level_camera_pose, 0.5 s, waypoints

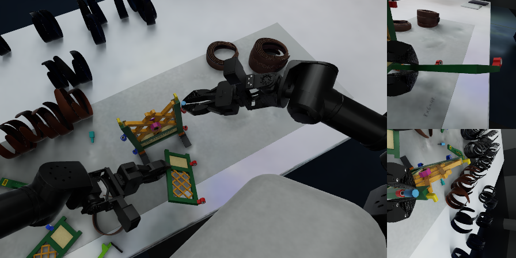R -24 622 335, -86 50 13, 15 0 99, 14. L -84 732 165, 71 61 37, -40 77 -50, 10. Camera 872, 0 93 38, 100 0 0
R494655334414550513515500599014 L479683291571561537460577450010

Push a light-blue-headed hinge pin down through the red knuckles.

R494651334414550513515500599000 L479683291570561537460577450000
